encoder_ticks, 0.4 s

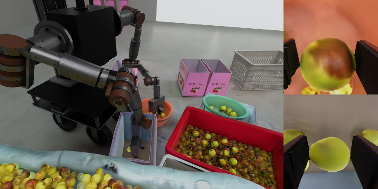R joints -24 102 102 56 -59 17 56, 428 -133 70, 1 0 -100, 35 -94 0, 43. L joints -77 -93 125 -101 7 80 -30, 415 239 71, 10 -14 -98, -27 -96 11, 51. Torso joints 11. Base. Camera 742 -724 952, -35 75 -56, 90 43 0
1779,3211,3211,2687,1374,2241,2685,43,1176,995,3465,897,2126,2960,1707,51,11,0,0,2048

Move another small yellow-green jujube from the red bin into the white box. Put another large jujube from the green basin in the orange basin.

1759,3200,3240,2670,1318,2258,2711,37,1176,995,3463,911,2125,2946,1707,45,11,0,0,2048
